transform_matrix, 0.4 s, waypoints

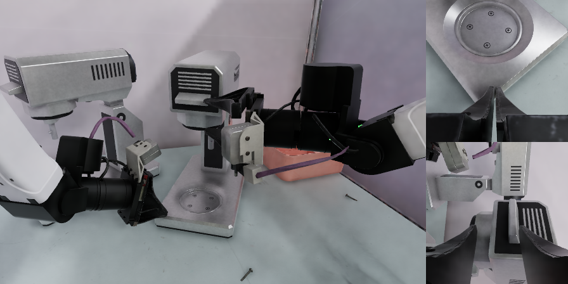R 310 -60 261, 52 85 -5, 1 6 100, 49. L 364 26 49, 35 -87 -35, -92 -39 5, 0. Camera -114 55 399, 89 -25 -38, -27 -96 2
right matrix: -0.853 0.009 0.521 0.310 0.521 0.056 0.852 -0.060 -0.021 0.998 -0.052 0.261; gripper: 0.049
left matrix: 0.176 -0.921 0.347 0.364 -0.308 -0.387 -0.869 0.026 0.935 0.046 -0.351 0.049; gripper: 0.000

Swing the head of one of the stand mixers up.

right matrix: -0.839 0.000 0.543 0.304 0.543 0.044 0.839 -0.069 -0.024 0.999 -0.037 0.276; gripper: 0.050
left matrix: 0.175 -0.921 0.348 0.364 -0.308 -0.387 -0.869 0.026 0.935 0.044 -0.351 0.049
